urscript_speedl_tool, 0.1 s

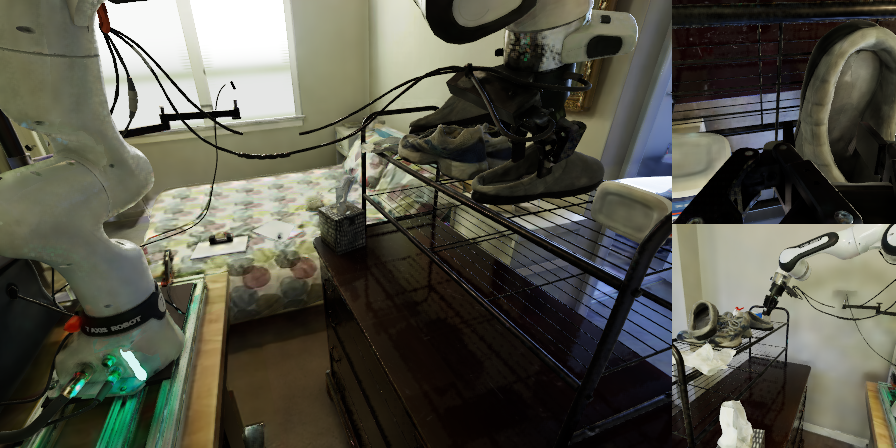R 304 167 516, 26 92 29, -31 -20 93, 51. Camera 561, -3 45 89, 100 6 0

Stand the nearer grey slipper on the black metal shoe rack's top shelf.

speedl(in_tool([0.092, 0.061, -0.168, 0.00, 0.00, 0.00]), a=5)
rq_move(107)
